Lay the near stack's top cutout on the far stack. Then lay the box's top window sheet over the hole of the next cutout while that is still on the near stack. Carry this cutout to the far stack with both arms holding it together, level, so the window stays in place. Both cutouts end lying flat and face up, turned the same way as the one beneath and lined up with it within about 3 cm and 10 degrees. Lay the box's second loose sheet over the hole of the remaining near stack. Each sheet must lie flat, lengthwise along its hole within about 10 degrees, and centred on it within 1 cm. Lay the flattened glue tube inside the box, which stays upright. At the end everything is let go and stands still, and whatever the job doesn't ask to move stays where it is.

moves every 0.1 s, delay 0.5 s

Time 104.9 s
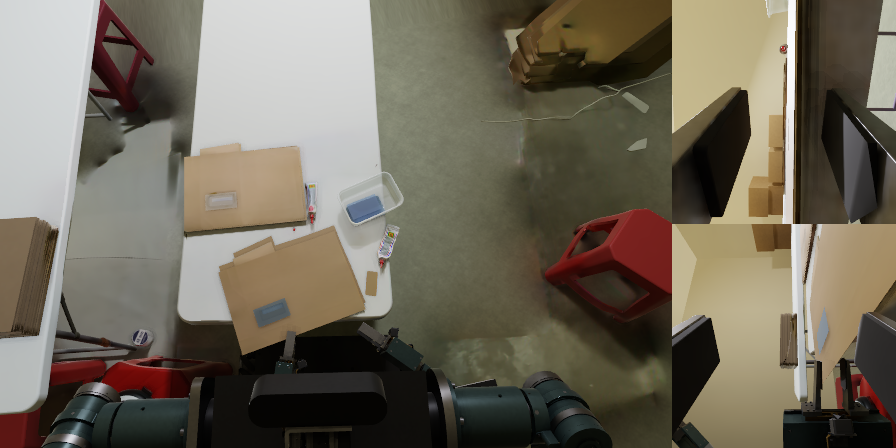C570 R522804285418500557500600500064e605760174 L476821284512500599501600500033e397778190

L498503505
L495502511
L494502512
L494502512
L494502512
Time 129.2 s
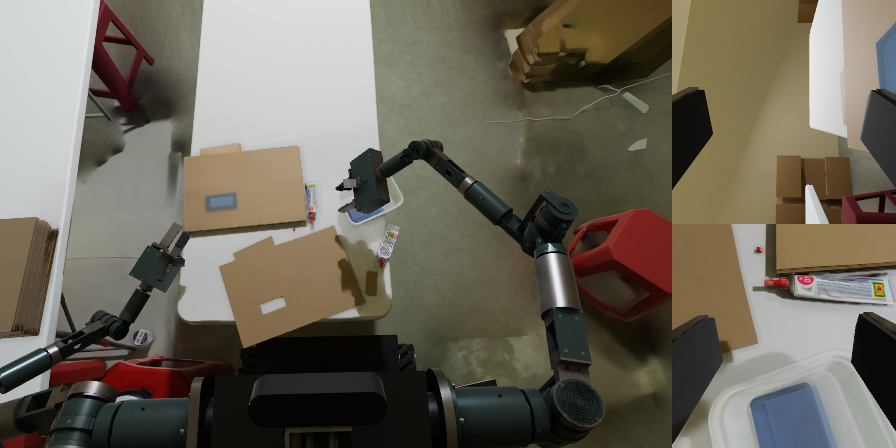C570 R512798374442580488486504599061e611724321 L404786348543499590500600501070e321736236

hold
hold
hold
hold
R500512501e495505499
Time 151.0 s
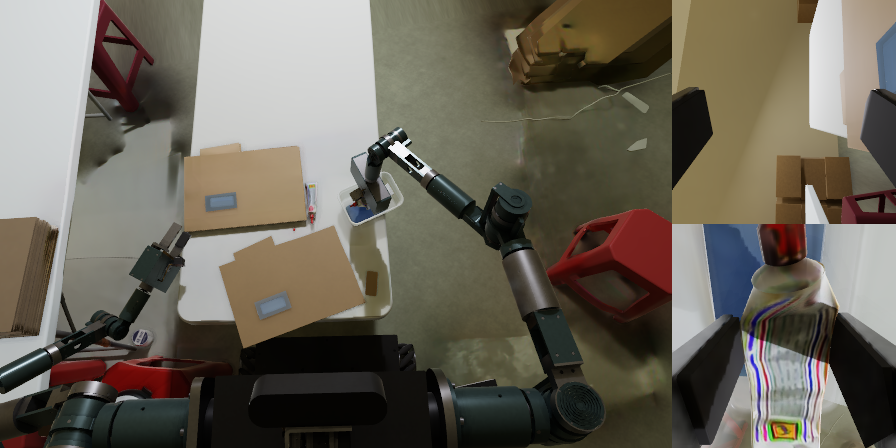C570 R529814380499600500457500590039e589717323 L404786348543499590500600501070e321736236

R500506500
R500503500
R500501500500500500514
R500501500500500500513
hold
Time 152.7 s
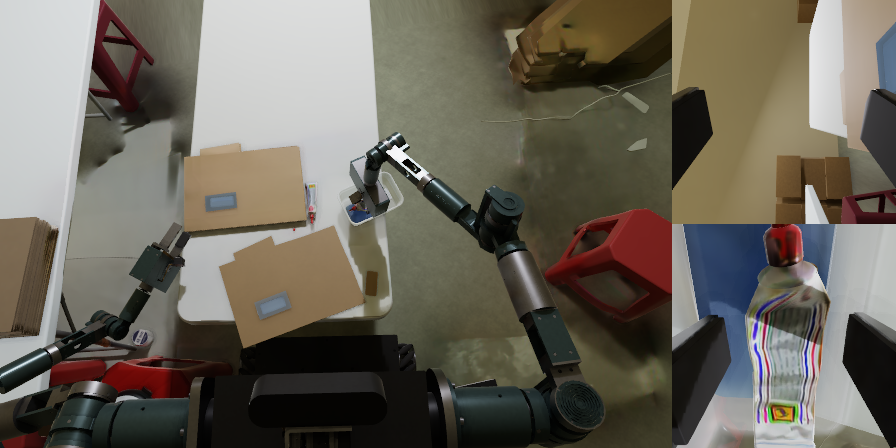C570 R529818379500600500456500590052e587719322 L404786348543499590500600501070e321736236

R500487501
R500486500
R500485501
R500486501e504498500
R500486501e504498500
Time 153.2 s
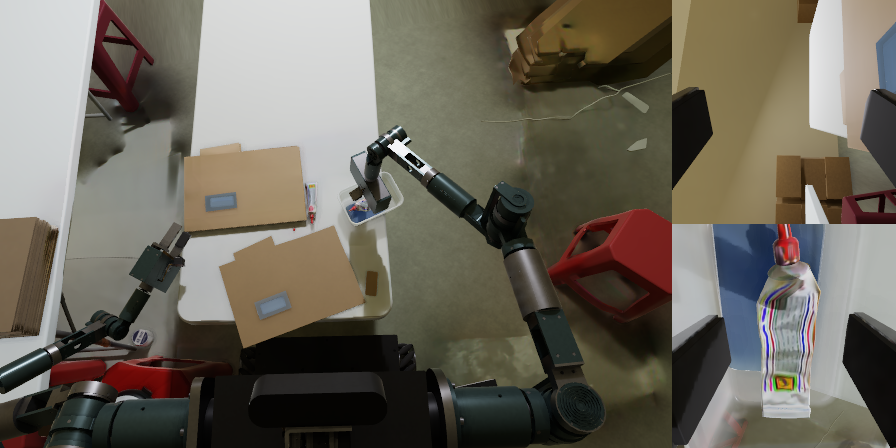C570 R529810379500600500456500590052e590715323 L404786348543499590500600501070e321736236

R499492500
R500498501
hold
hold
hold
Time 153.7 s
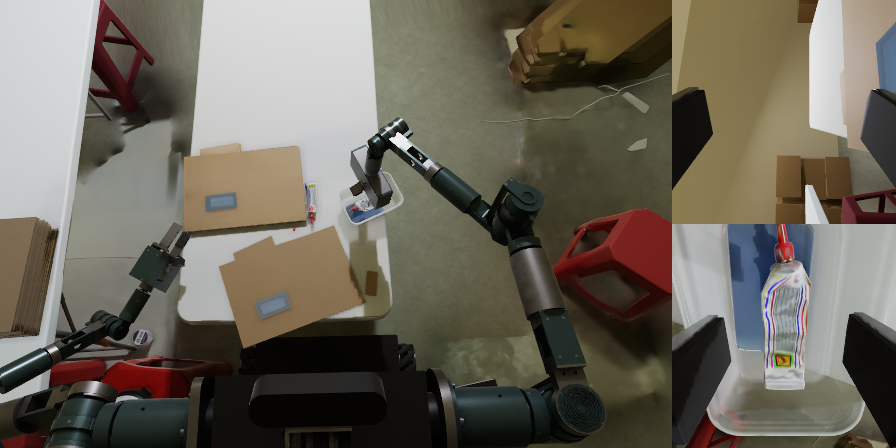C570 R529803379500600500456500590052e592713324 L404786348543499590500600501070e321736236

hold
hold
hold
hold
hold
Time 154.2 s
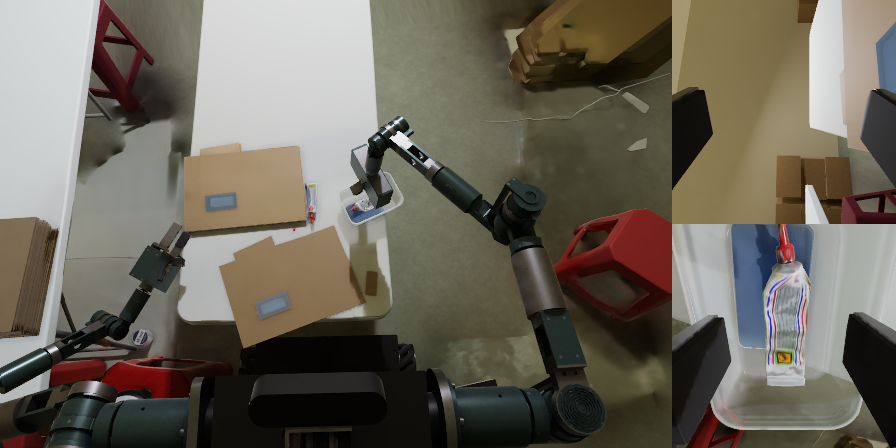C570 R529802379500600500456500590052e592712324 L404786348543499590500600501070e321736236

hold
hold
hold
hold
hold
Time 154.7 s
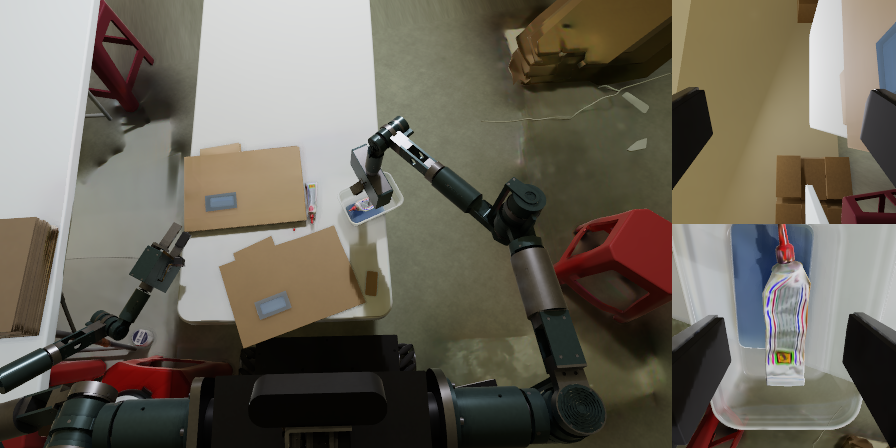C570 R529802379500600500456500590052e592712324 L404786348543499590500600501070e321736236

done
